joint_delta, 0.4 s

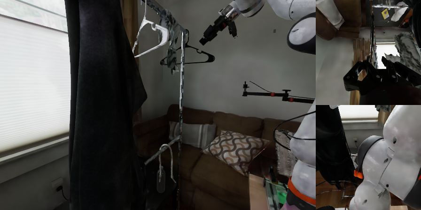R joints -31 -5 -14 -69 33 99 -41, 499 -314 1090, 74 3 -67, -2 100 3, 48. Camera 219 591 840, 57 -80 -19, -82 -58 1

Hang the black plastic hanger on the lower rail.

R501537496544526514473501
